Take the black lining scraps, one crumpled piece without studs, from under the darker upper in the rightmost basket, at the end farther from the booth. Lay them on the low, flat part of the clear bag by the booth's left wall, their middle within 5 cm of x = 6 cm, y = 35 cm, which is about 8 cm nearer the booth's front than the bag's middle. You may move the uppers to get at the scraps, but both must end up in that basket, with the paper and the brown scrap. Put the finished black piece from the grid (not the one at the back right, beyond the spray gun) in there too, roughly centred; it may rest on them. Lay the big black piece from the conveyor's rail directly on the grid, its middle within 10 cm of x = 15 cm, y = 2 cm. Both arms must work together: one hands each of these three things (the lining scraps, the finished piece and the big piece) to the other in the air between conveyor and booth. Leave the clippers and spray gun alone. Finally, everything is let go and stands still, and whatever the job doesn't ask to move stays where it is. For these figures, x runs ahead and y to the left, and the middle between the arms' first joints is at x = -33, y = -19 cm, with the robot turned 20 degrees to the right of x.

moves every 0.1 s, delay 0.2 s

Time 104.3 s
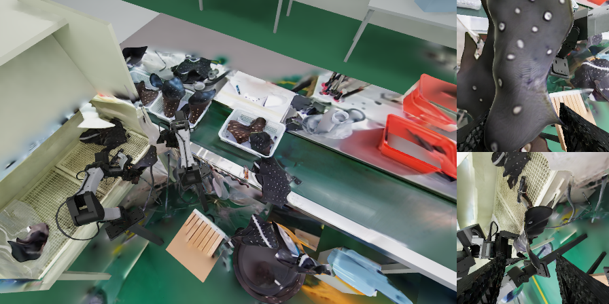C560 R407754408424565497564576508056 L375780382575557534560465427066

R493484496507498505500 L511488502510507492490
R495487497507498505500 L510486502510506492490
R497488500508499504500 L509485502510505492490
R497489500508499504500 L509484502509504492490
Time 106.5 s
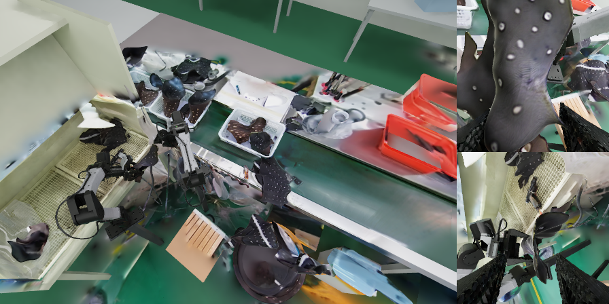C560 R403750406420560497559579517056 L378778382581548534551469420066

R486516507498505498500
R488513511500507499500
R489513511500507499500
R489514508500506498500
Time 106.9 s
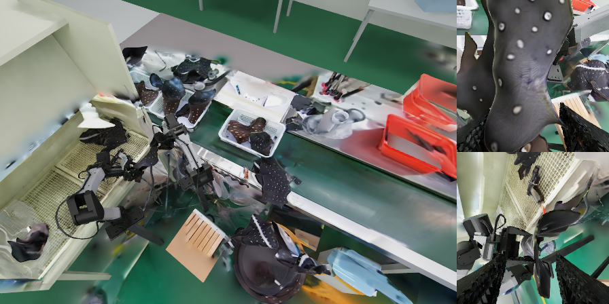C560 R398754405420560492558580515056 L378778382581548534551469420066

R493511508500506498500
R494509509501506498500
R495510508501506498500
R494511506500505498500
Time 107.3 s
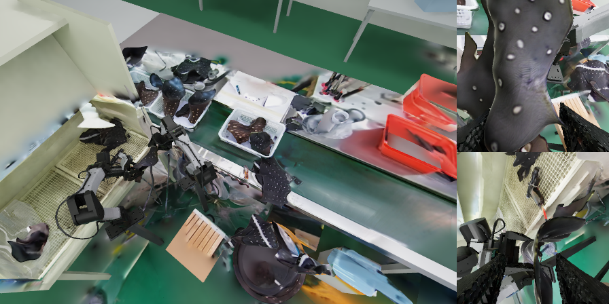C560 R395756405420560492558580514056 L378778382581548534551469420066

R496510506500505498500
R496509506501505498500
R496510506501504498500
R497510505501504498500
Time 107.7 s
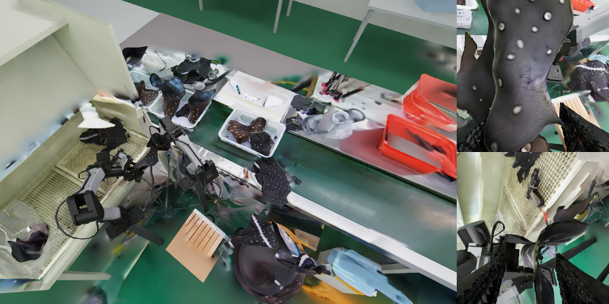C560 R393757405420560493559580514056 L378778382581548534551469420066

R499508506500504499500
R500507506500504499500
R501507505500504498500
R501507505500504498460
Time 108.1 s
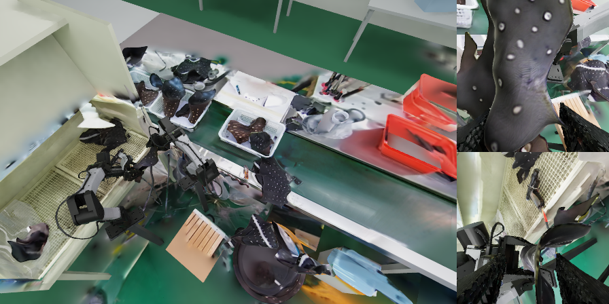C560 R392758405420560493559580514056 L378778382581548534552469420066

R501507505500504498460
R500504504500503499463
R498498501501501502481 L501500498
R498498501501500502484 L501500498
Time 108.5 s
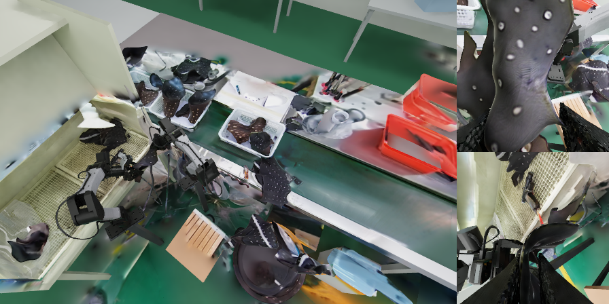C560 R393760406422562496561578511017 L378778383580548535552470420066

R498498501501500501485
R498498501501500501486
R498498501501500501486
R498498501
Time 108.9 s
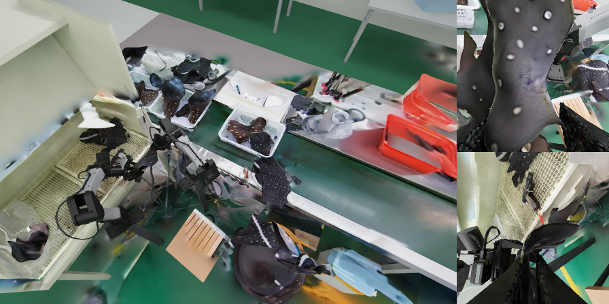C560 R393760406421562496561578511014 L378778383580548535552470420066

R499498501
R499498501
R499498501
R499498501
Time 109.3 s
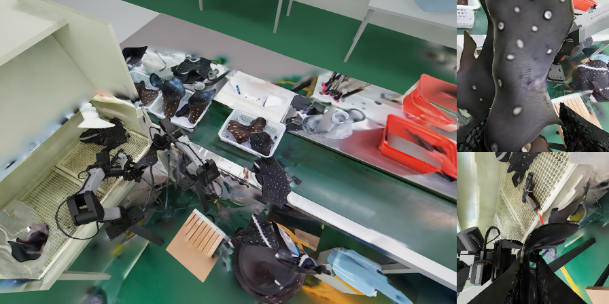C560 R393760406421562496561579511014 L378778383580548535552470420066

R499498501
R499498501
R499498501
R499498501
R499498501
R499498501
R499498501
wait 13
L501500500499500499529
L501500500499500499529
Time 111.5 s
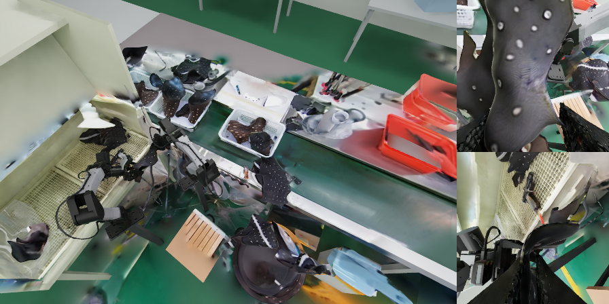C560 R393760406421561496561579511014 L378778383580548534552470420066

L500500500499500500524
R502502496497500499490 L497503503498498502500
R502502496497500499490 L496503503498497502500
R502502496497500499490 L497503503498497502500
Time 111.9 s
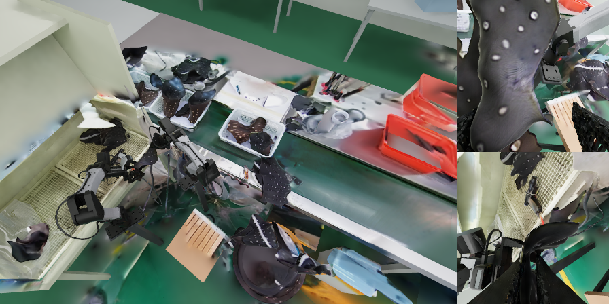C560 R392759408420560498560579514014 L379777382582546533549470418093

R502502496497500499490 L489499500498498502500
R502502496497500499490 L481494497498498502500
R502503496497500498490 L472488492499498502500
R503505497497501497490 L466486488500498503500
R510501503497505494490 L463486484500499504500
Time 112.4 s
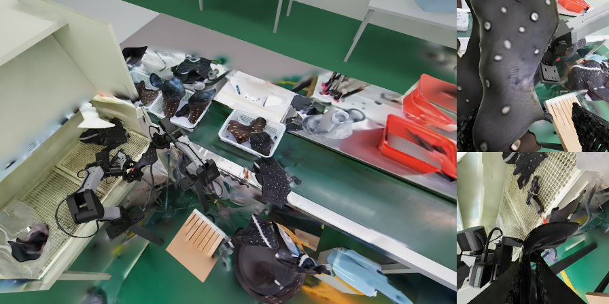C560 R391758407418558497557581515014 L376774382583546532549468419093

R514495508497509493490 L468486480500502503500
R520484514498513492490 L480491482501504503500
R525480519499517491490 L491497485500504503500
R530481520498519490490 L499500488500504503500
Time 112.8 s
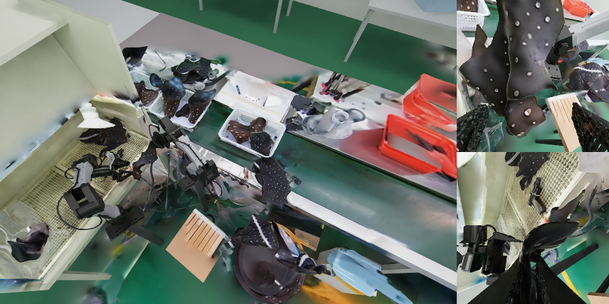C560 R393753409419558502558580513014 L364769380581546537554468422093

R534484519497520489490 L499501492500503503500
R531491514496517489490 L497502495501502503500
R532492512496517490490 L497502497501502504500
R534492512496518490490 L497502498501501503500
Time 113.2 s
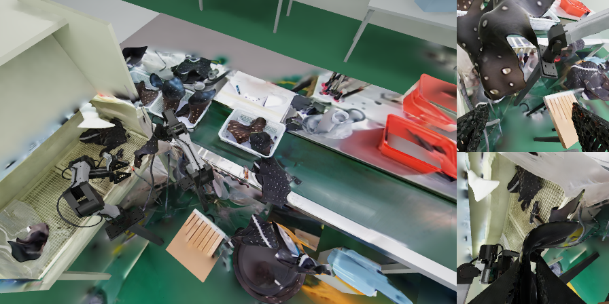C560 R401742417423561520562578502014 L365769377582546534551468420093

R531495511497516491490 L497501499
R532493511498517491490 L498501499
R534494512498518491490
R529496510498515492490
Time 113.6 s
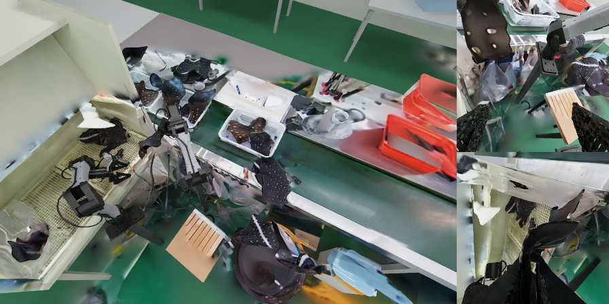C560 R409736421431563534565576491014 L364769376581548533551470419093

R530496512499516492490
R533496514500517493490
R529498513500515493490
R531498515501515494490
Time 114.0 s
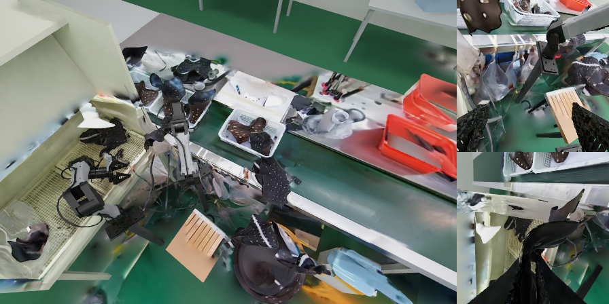C560 R418731426441564549564574480013 L364770376581548533551470419093

R531497516501515494490
R528498515501514495490
R529497517502513495490
R532497520503514495490
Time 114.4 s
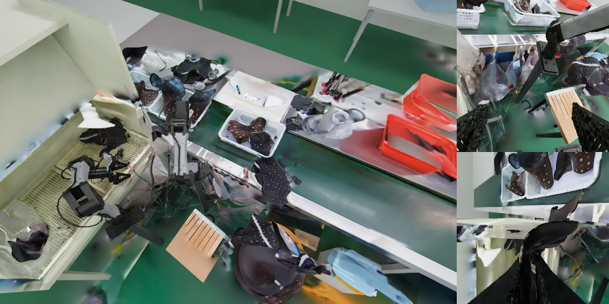C560 R427727432454563562561574471013 L364770376581548533551470419093

R533495521504514496490
R533494524506513496490
R534491526508512495490
R536489528510512495490
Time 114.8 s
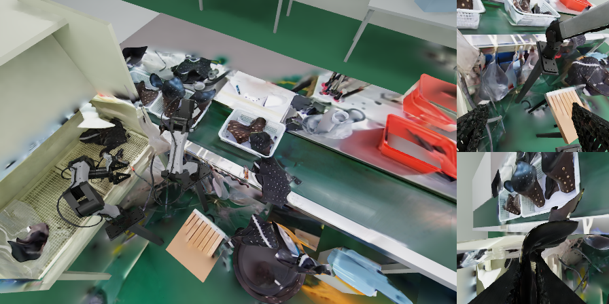C560 R436726437466563570557573462013 L364770376581548533551470419093

R538489529510511495490
R540490529510511496490
R541492529510510496490
R531495524508507496490
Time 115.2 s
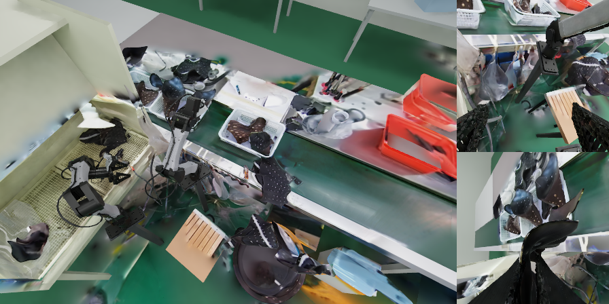C560 R448723444480558579552575459013 L364770376581548533551470419093

R532498522508506496490
R536499522508506496490
R544499524508509496490
R535500521507506496490
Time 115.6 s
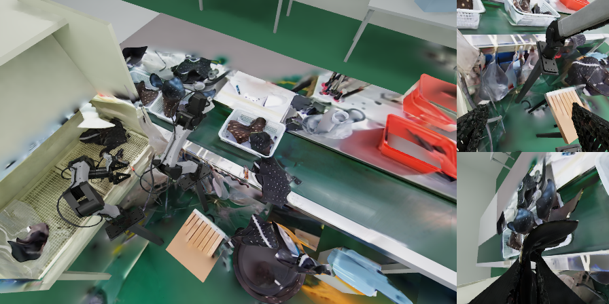C560 R458721449490552585549577459013 L364770376581548533551470419093

R535501520507505496490
R539501518507505497490
R545500518509507496490
R536500516507505496490
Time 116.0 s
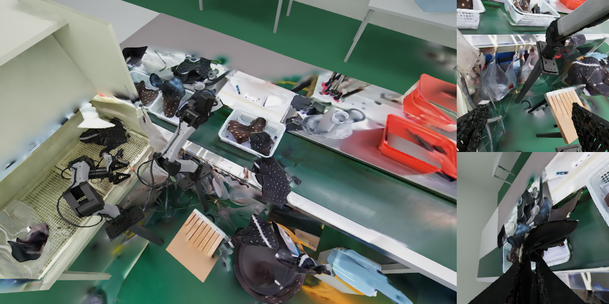C560 R470722454498548588546578458013 L364770376581548533551470419093

R536503515507504497490
R539502514508504497490
R547504514508506497490
R537505512507504498490
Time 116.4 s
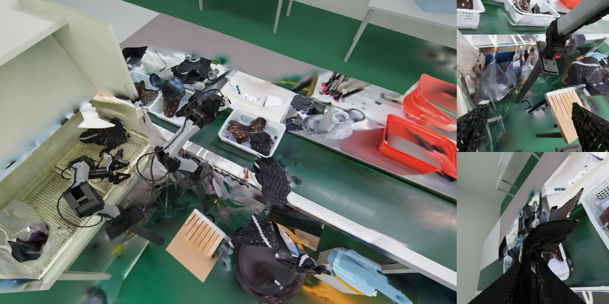C560 R480721457504543590545580460013 L364770376581548533551470419093

R537505511507504498490
R539505509508504498490
R546507508508505499490
R538508508507504499490
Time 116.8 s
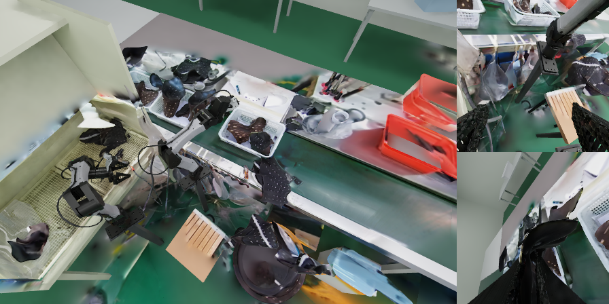C560 R493723460511537592544582462013 L364770376581548533551470419093

R537510506507503499490
R538510504508503499490
R545512503508504499490
R536512503506503499490
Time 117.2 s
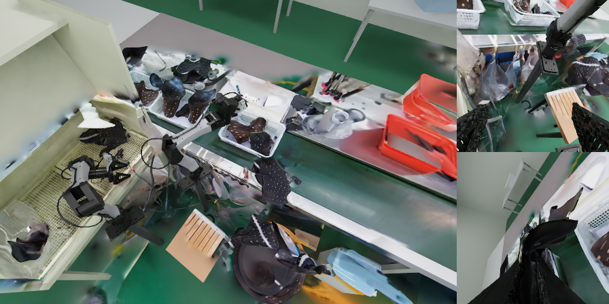C560 R505725461516531594542584465013 L364769376581548533551470419093

R535514502507502499490
R535515499508502499490
R542519497508503499490
R534518498506502500490
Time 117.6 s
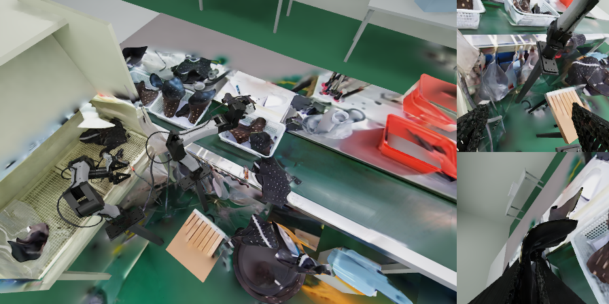C560 R516729461519525595541586469013 L364769376581548533551470419093

R531519497506501500490
R530520495507501499490
R535526492507501499490
R529524494506501500490
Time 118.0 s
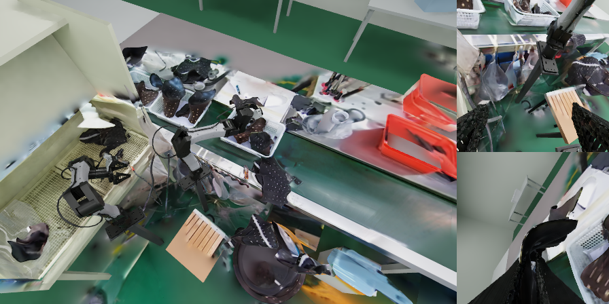C560 R527735460522520595539588472013 L364770376581548533551470419093

R526526493506500500490
R523527491506500500490
R527532488507500500490
R522529490505500501490
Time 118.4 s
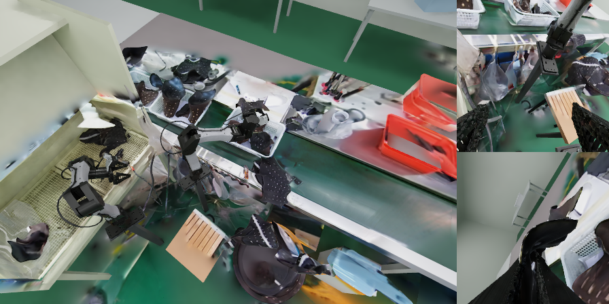C560 R536742457523515596538590477013 L364770376581548533551470419093

R518532490505500501490
R514533489505499500490
R514538487505499500490
R512535488504499501490
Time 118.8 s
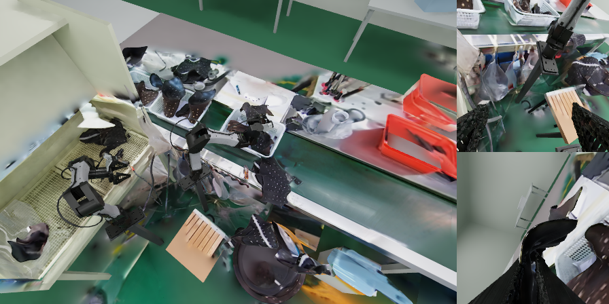C560 R543751454523511597536591481013 L364770376581548533551470419093

R507532491503499501490
R503526494503499499490
R501526495
R501527494
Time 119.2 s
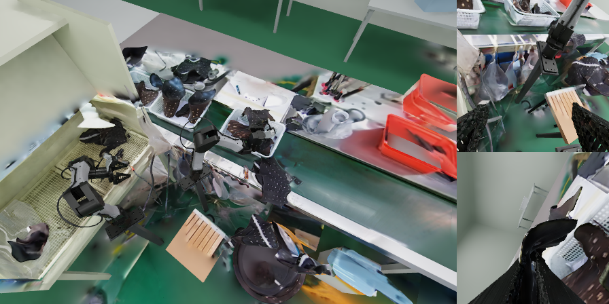C560 R546760451521508597536592485013 L364770376581548533551470419093

R502525493501501502490
R502521494
R501520494
R501521495501501503490
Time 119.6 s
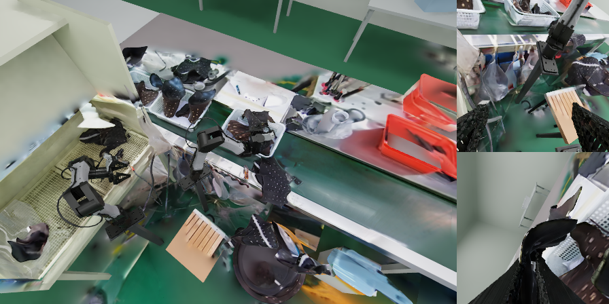C560 R547765451521506598537592486013 L364770376581548533551470419093

R501523495501501503490
R501524494500501504490
R500521495500501504490
R500516495500501503490
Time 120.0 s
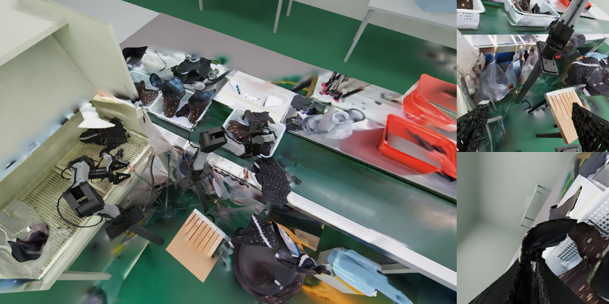C560 R547768450520505598537592488013 L364770376581548533551470419093

R500515496500502503490
R500515496499502503490
R500516496499502504490
R500516496499502504490
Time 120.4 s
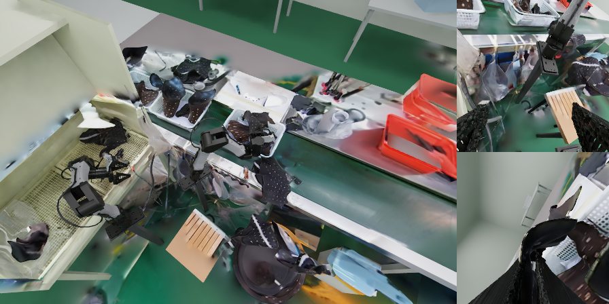C560 R547768450519504598538592488013 L364770376581548533551470419093

R501514496499502504490
R501509498500502502490
R502503499
hold
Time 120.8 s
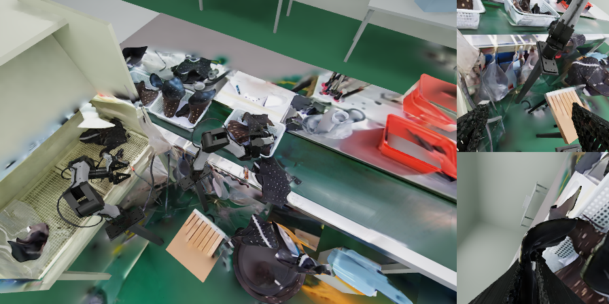C560 R546771449520506598535593487013 L364770376581548533551470419093

hold
hold
hold
hold
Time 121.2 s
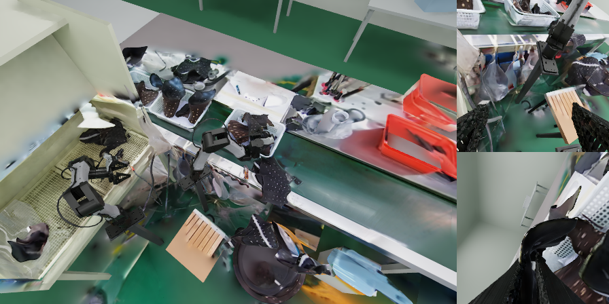C560 R546772449520505598535593488013 L364770376581548533551470419093

hold
hold
hold
hold
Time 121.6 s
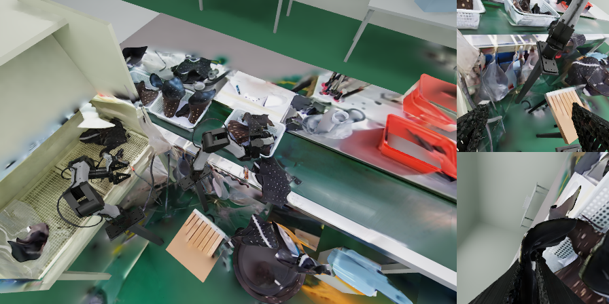C560 R547772449520505598535593488013 L364770376581548533551470419093

hold
R499505500499500504490
R499510500499500507490
R499516500499500510490
R499521501499501514490
R499526501499501516490
R498527501499501516490
R498528501499501514490
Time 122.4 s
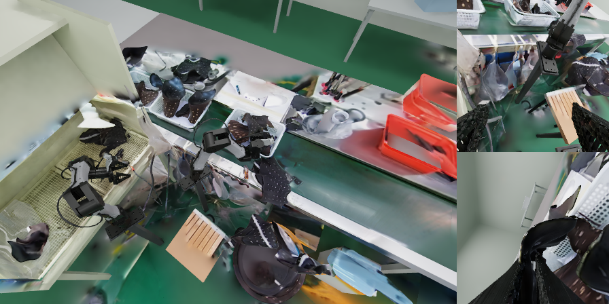C560 R547775449521507598528595487013 L364770376581548533551470419093

R498529501499500512490
R498525501499500508490
R498519501500500504490
R498509501500499501538
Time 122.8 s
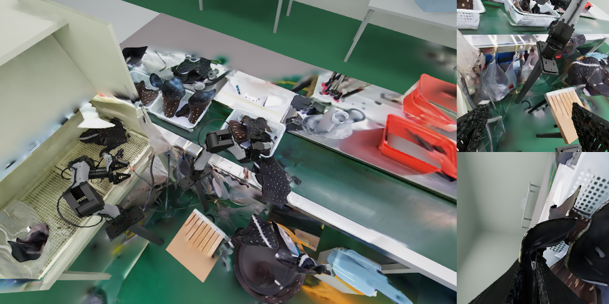C560 R547783449521510597517597486013 L364770376581548533551470419093

R498506501500499501538
R498505500500499501527
R498502501
R498503501
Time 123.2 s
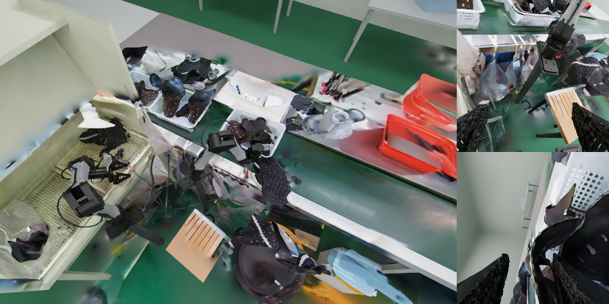C560 R547786449522510597516598486050 L364770376581548533551470419093

R497503502
R498503501
R496501490
R494499479
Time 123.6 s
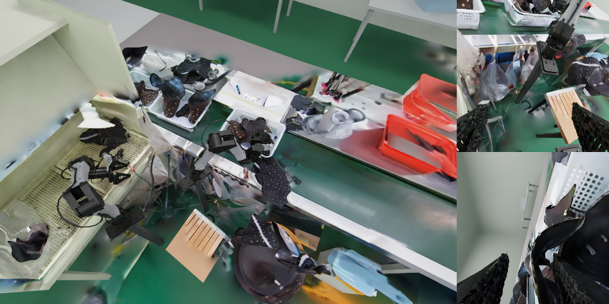C560 R547786449522510597516598486050 L364770376581548533551470419093

R490497467
R489491459
R486486457498499495487
R483482459497500492487
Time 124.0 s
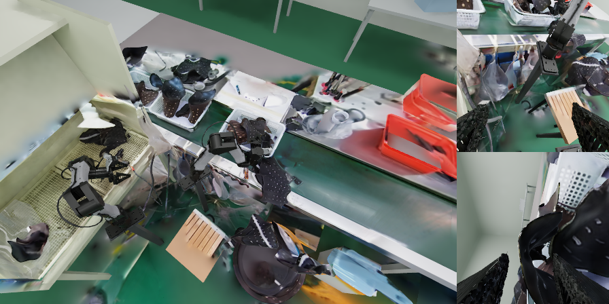C560 R546790440524512596510598486050 L364770376581548533551470419093

R484484472497498493492
R483493479493501491500
R483502482488505489500
R482508481484509487500
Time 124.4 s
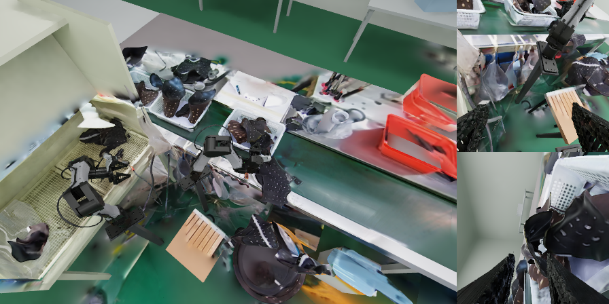C560 R544787428529513595516597482036 L364770376581548533551470419093

R488510479480512485500
R492513479478512484500
R494516479476511485500
R494518477474511486500
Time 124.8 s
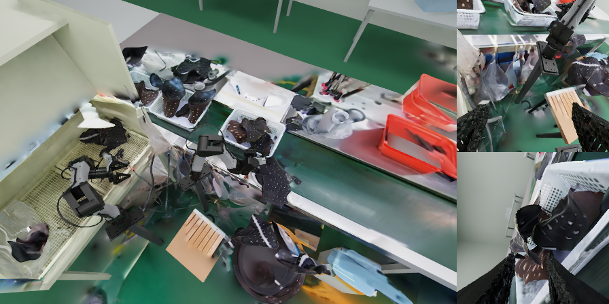C560 R539791423540524589523591465036 L364770376581548533551470419093

R495518475473511486500
R495517473472510487500
R496517471472509487500
R497516468471508488500
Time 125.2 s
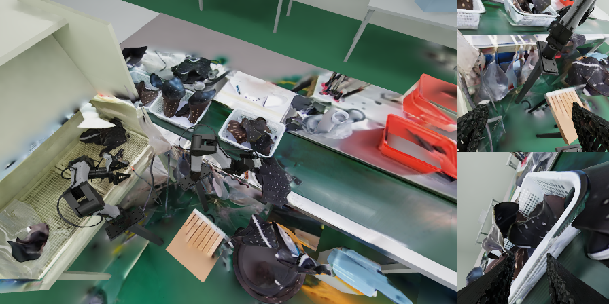C560 R536797417552538576528577442036 L364770376581548533551470419093

R497515466471508488500
R498513464470507489500
R499511462470507489500
R501509459470507490500
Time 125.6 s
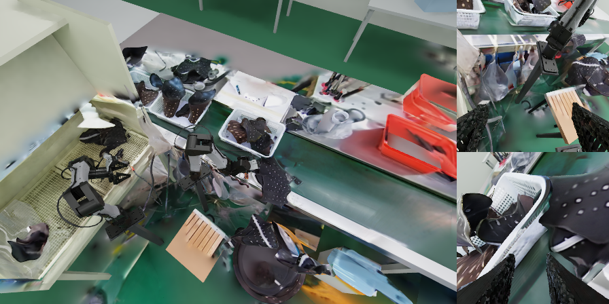C560 R535803408563550560529556422036 L364770376581548533551470419093

R501507457470507491500
R503506455470507491500
R504504453469507492500
R505503451469507492500
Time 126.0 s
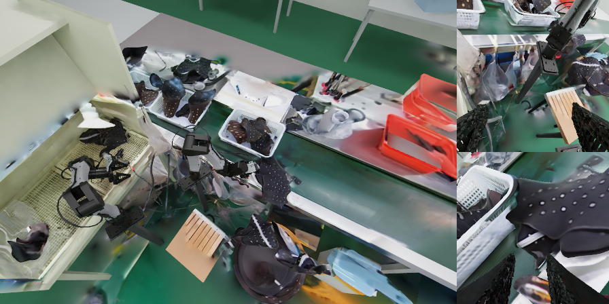C560 R536807398570557542526535410036 L364770376581548533551470419093

R507501450469507491500
R508501449469507491500
R510502449469506491500
R509507451468506491500
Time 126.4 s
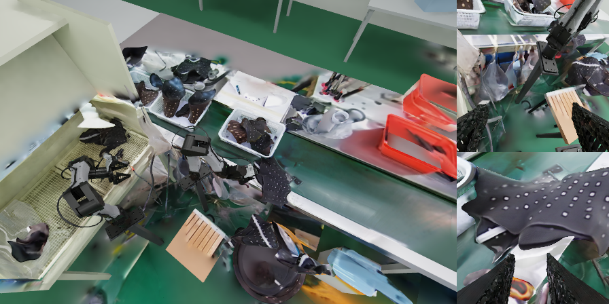C560 R537810383576562517518505402036 L364770376581548533551470419093

R508510453468505491500
R505514461468503489500
R505512467469502487500
R507502477474500487500
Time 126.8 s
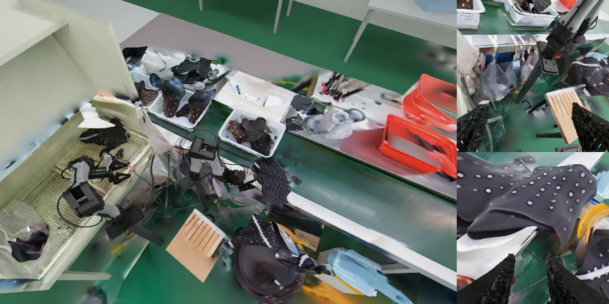C560 R536819371578563497513479403036 L364770376581548533551470419093

R515492482479500485500
R523485485483499484500
R522491489487499487500
R521493491489499489500
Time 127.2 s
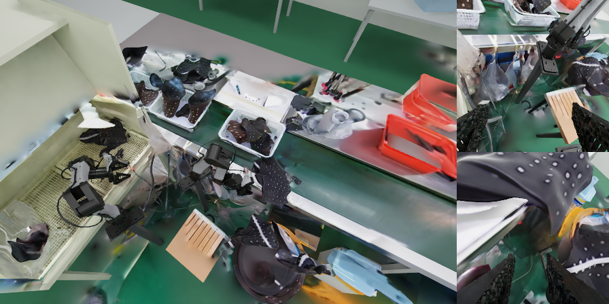C560 R535826367580559487513463408036 L364770376581548533551470419093

R521490492491499489500
R518490492492499491500
R516491493493499492500
R515493494493499493500
